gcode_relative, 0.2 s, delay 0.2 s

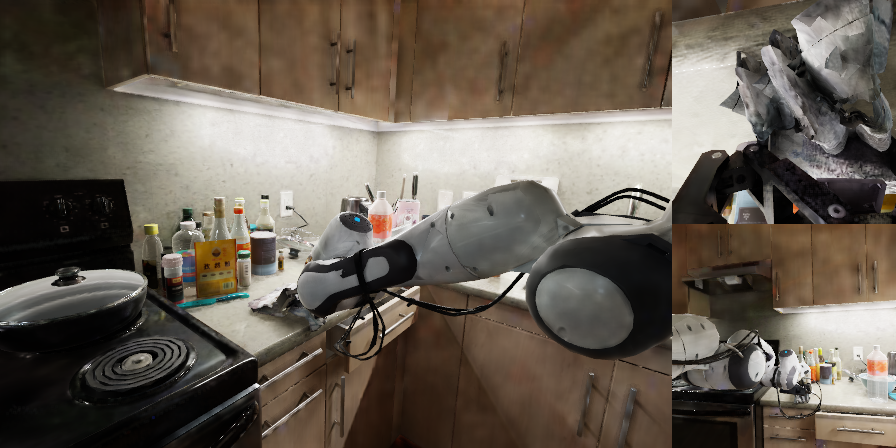R 939 -17 21, 64 -2 -77, 1 100 -1, 79. Camera 262 419 396, 76 -63 -18, -63 -77 3

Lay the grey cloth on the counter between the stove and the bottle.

G91 G1 X-0.3 Y0.3 Z0.0 A0.0 B0.0 C0.0 S39.3
